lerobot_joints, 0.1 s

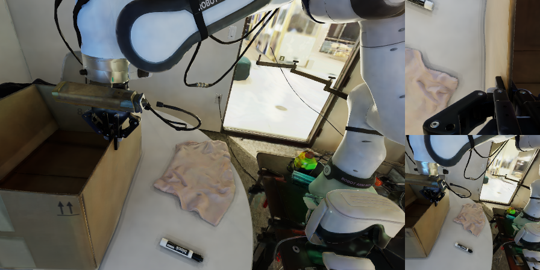R joints 4 32 11 -88 -7 121 98, 686 154 243, 2 0 -100, 99 16 2, 7. Camera 458 538 551, 3 -85 -52, -98 -12 14
{"j1.pos": 3.9, "j2.pos": 31.8, "j3.pos": 10.9, "j4.pos": -88.5, "j5.pos": -7.1, "j6.pos": 120.8, "j7.pos": 97.6, "grip.pos": 8}

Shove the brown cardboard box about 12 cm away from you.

{"j1.pos": 4.8, "j2.pos": 38.5, "j3.pos": 10.8, "j4.pos": -77.1, "j5.pos": -7.1, "j6.pos": 114.7, "j7.pos": 96.2, "grip.pos": 0}
